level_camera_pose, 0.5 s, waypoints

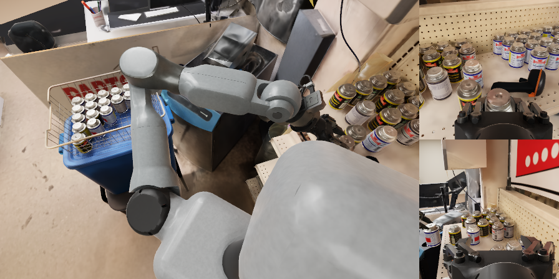R 699 419 -29, 0 27 96, 100 1 0, 89. L 405 559 306, 85 52 -7, -9 0 -100, 44. Camera 700, 0 87 49, 100 0 0
R675605243500527596600501500089 L601640326585552493491500400044

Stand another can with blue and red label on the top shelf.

L611642324585552492491499400029
